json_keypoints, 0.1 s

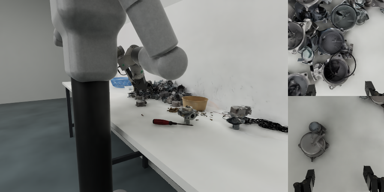R 320 173 92, 49 42 -76, 65 -76 0, 72. L 396 419 94, 49 -7 -87, -16 -99 0, 72. Camera -156 -636 259, 49 85 -19, 86 -50 0
{"right": {"points": [261.0, 122.8, 183.4, 290.1, 208.4, 92.0, 350.2, 138.2, 92.1]}, "left": {"points": [336.8, 428.2, 197.5, 388.9, 373.6, 93.4, 403.2, 464.9, 93.7]}}

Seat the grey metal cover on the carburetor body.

{"right": {"points": [252.3, 142.7, 172.1, 283.4, 231.5, 84.4, 344.2, 161.9, 84.2]}}
